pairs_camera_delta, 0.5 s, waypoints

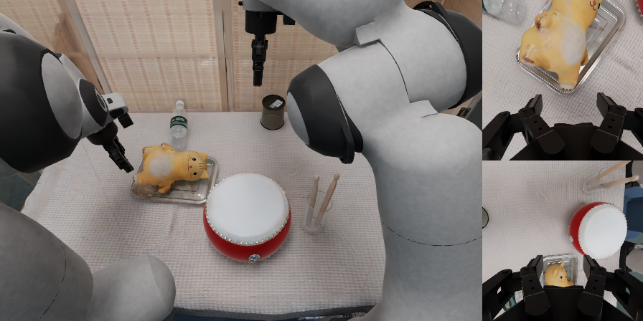R 44 -218 784, -2 86 52, -9 51 -85, 55. L -327 -4 848, 16 57 80, 51 65 -57, 75. Camera 804, -2 -65 -76

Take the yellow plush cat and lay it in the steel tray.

R: position x=+0 y=+0 z=+0 rotation rx=+0.0 ry=+0.1 rz=+0.0 grip=+1 | L: position x=+1 y=-1 z=+2 rotation rx=+0.2 ry=+0.0 rz=+0.1 grip=+1
